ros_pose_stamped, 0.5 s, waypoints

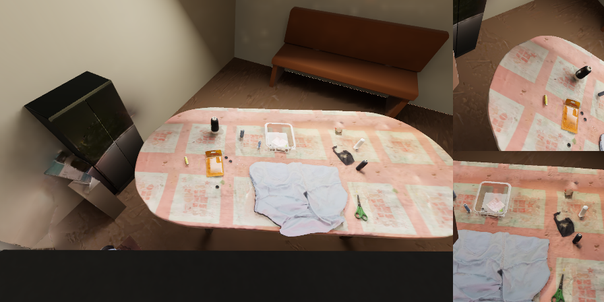R 327 -506 701, 78 1 -63, 2 -100 1, 75. L 329 525 705, 80 0 -60, 29 -88 39, 75. Base. Camera 23 1 929, 61 1 -79, 0 -100 -1
right_pose: {position: {x: 0.3270, y: -0.5058, z: 0.7014}, orientation: {x: 0.902, y: 0.011, z: 0.432, w: 0.000}}
right_gripper: {position: 0.0751}
left_pose: {position: {x: 0.3291, y: 0.5248, z: 0.7051}, orientation: {x: 0.865, y: 0.223, z: 0.435, w: 0.111}}
left_gripper: {position: 0.0754}
base: {forward: 0.0000, left: 0.0000, turn_left: 0.000}

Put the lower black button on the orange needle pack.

right_pose: {position: {x: 0.3271, y: -0.5062, z: 0.7013}, orientation: {x: 0.902, y: 0.010, z: 0.432, w: -0.001}}
base: {forward: 0.0137, left: -0.0066, turn_left: -0.028}
